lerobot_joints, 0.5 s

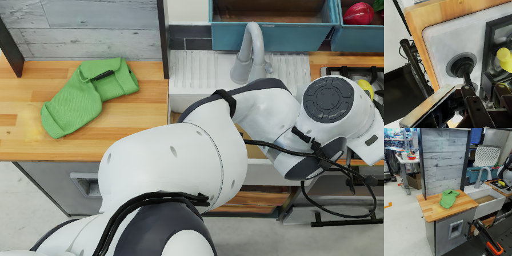R joints -12 95 -44 -56 59 162 46, 618 -551 54, 24 -48 -85, 94 -11 33, 18. Camera 230 -196 922, 41 0 -91, 0 -100 0
{"j1.pos": -12.3, "j2.pos": 95.3, "j3.pos": -44.3, "j4.pos": -55.6, "j5.pos": 59.1, "j6.pos": 162.3, "j7.pos": 45.9, "grip.pos": 21}

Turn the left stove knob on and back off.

{"j1.pos": -12.5, "j2.pos": 94.9, "j3.pos": -43.7, "j4.pos": -56.1, "j5.pos": 59.1, "j6.pos": 162.3, "j7.pos": 46.5, "grip.pos": 22}
